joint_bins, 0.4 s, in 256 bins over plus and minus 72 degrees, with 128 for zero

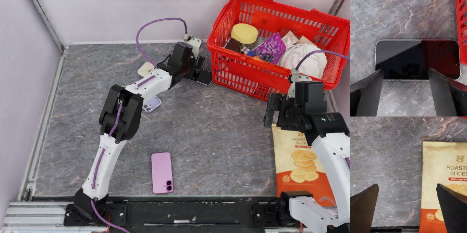R joints 3 58 55 -47 1 9, 259 -284 183, 64 3 -77, -7 -99 -9, 83. L joints -31 141 114 -8 -4 -2, 565 -12 58, 74 -34 -58, -43 -90 -1, 62. Camera -163 13 957, 49 3 -87, 1 -100 -3

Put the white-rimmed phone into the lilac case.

128 128 128 128 128 128 255 130 134 135 132 131 131 190
